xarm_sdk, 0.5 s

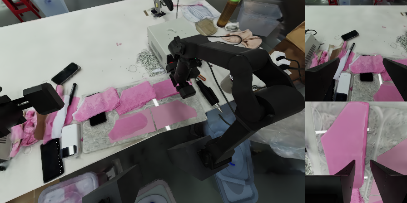R 338 -247 61, -2 1 -100, -100 4 2, 28. L 352 226 285, 76 -1 -65, -2 -100 0, 86. Camera 110 -17 548, 38 -16 -91, -39 -92 0
right.set_servo_cartesian([338.0, -247.5, 60.5, 178.9, 0.3, -92.2])
right.set_gripper_position(280)
left.set_servo_cartesian([351.7, 225.8, 284.6, 179.7, -49.6, -0.7])
left.set_gripper_position(849)

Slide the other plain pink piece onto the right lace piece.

right.set_servo_cartesian([337.2, -247.6, 32.7, 178.8, 0.1, -93.2])
right.set_gripper_position(260)
left.set_servo_cartesian([351.7, 225.8, 284.5, 179.7, -49.6, -0.7])
left.set_gripper_position(850)
